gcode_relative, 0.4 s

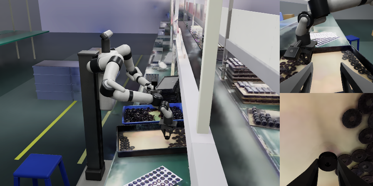R 417 -368 45, -2 2 -100, 98 -19 -2, 27. L 324 -148 194, -1 -100 0, -100 1 0, 42. Camera 373 -1759 824, -8 94 -34, 100 9 0

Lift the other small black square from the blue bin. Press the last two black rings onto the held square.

T1 G91 G1 X-28.2 Y33.7 Z30.3 A13.3 B-2.1 C-1.3 S22.7
T2 G91 G1 X0.0 Y0.0 Z0.0 A0.0 B0.0 C0.0 S42.1
